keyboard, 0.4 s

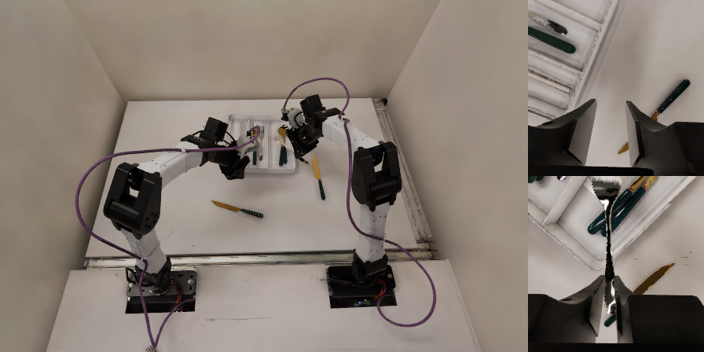R 131 858 616, -37 89 28, 74 9 67, 13. L -72 847 533, 64 74 21, 38 -6 -92, 34. Camera 954, 1 86 52, 100 -1 0

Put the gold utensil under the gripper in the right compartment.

R> a54 w14 k1 e17 x13 L> d3 s42 i2 e16 l2
